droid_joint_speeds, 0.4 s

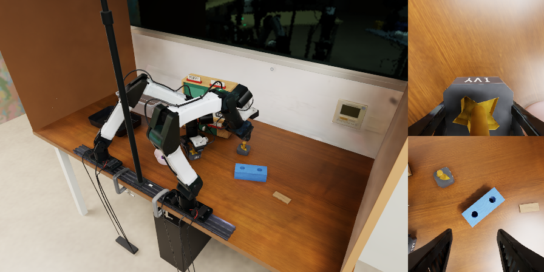R joints -15 68 66 -59 0 0, 281 -325 232, 48 -13 -87, -26 -97 1, 54. L joints -46 126 96 -58 11 69, 266 -84 46, -14 -15 -98, -89 45 6, 60. Camera -598 -742 901, 67 47 -57, 57 -82 -1

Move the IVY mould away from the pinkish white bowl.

[0.00, 0.00, 0.00, 0.00, 0.00, 0.00, 0.41, 0.23, 0.28, 0.40, -0.19, 0.03, 0.28, 0.79]
